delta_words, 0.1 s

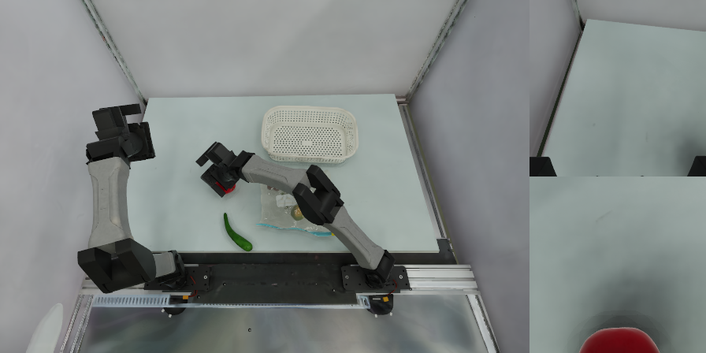R -172 932 502, -47 82 32, 58 2 81, 73. L -379 710 496, -10 71 70, 99 0 14, 38. Camera 955, -3 87 50, 100 3 0

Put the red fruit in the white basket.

R left 1 up 8 away 1 tipaway 1 tipleft 1 open 1 L right 0 tipaway 0 close 1
